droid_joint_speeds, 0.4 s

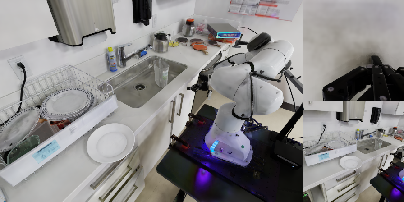R joints -105 73 37 -99 47 138 -138, 388 -476 -109, 88 27 -40, -22 96 16, 0. Camera -15 604 686, 45 -62 -64, -81 -59 0

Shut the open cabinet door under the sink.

[0.04, 0.02, 0.01, 0.03, 0.02, 0.02, 0.01, 1.00]
